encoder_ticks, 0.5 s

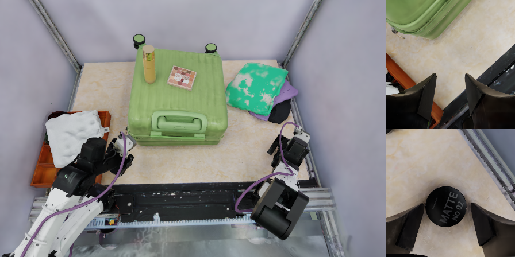R joints -37 55 10 5 0 0, 198 -454 22, 60 -45 -66, -60 -80 0, 83. L joints -24 26 34 -52 10 20, 149 223 139, 56 -44 -70, -71 -70 -12, 49. Camera -150 -17 956, 46 -3 -89, -3 -100 1
1631,2675,2158,2106,2047,2049,83,1773,2346,2435,1454,2161,2278,49

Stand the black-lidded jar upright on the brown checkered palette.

1630,2683,2158,2130,2045,2049,84,1773,2346,2435,1454,2161,2278,50
